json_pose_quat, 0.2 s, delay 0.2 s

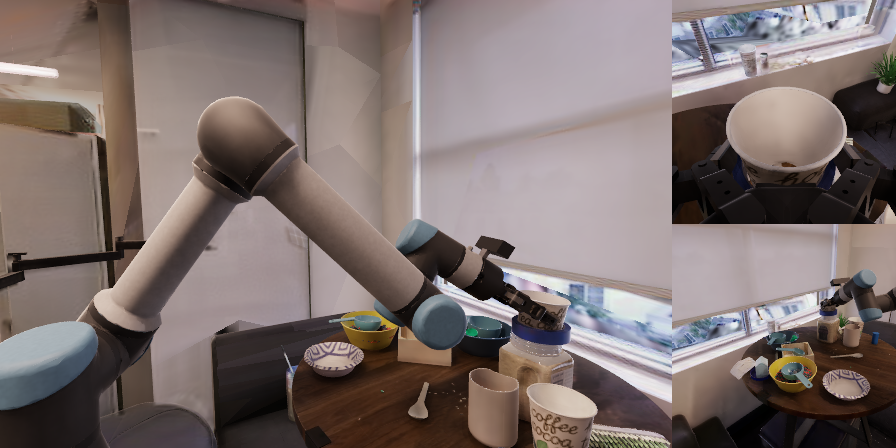R 787 -164 197, 76 -37 -53, -44 -90 0, 85. Camera 163 -551 414, 44 89 -6, 90 -44 -1
{"arm": {"position": [0.787, -0.164, 0.197], "rotation": [0.110, 0.852, -0.198, 0.472], "gripper": 0.085}}

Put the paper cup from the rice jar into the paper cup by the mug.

{"arm": {"position": [0.788, -0.164, 0.196], "rotation": [0.109, 0.854, -0.198, 0.469], "gripper": 0.080}}
